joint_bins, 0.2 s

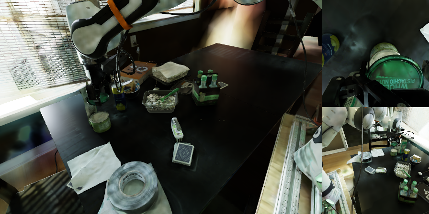R joints 8 53 12 -68 -11 122 -6, 738 208 162, 2 1 -100, -48 88 0, 84. Camera 186 498 531, 52 -62 -59, -78 -62 -4

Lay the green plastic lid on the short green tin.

130 141 126 140 128 130 128 126
